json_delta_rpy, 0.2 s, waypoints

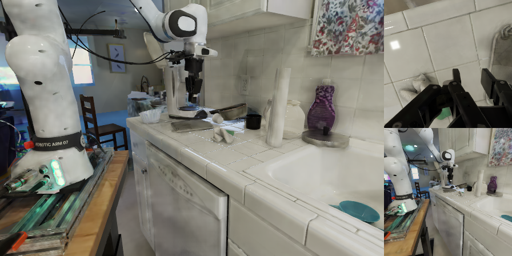R 418 235 163, -8 0 -100, -19 98 1, 33. Camera 288 -620 284, 14 95 -27, 99 -15 -3

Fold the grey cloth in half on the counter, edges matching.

{"arm": {"position": {"x": 6.0, "y": 54.2, "z": -66.2}, "rotation": {"roll": -0.2, "pitch": -0.3, "yaw": -0.5}, "grip": 0.39}}
